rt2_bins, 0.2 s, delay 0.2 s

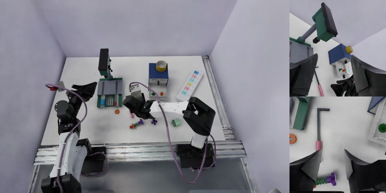R 267 24 91, 75 17 -64, 27 -96 6, 50. L 289 255 274, 96 -25 10, -23 -60 77, 76. Camera -184 -2 954, 51 -2 -86, -3 -100 1

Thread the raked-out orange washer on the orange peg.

0 127 149 124 124 145 137 96 128 128 128 128 128 128 31
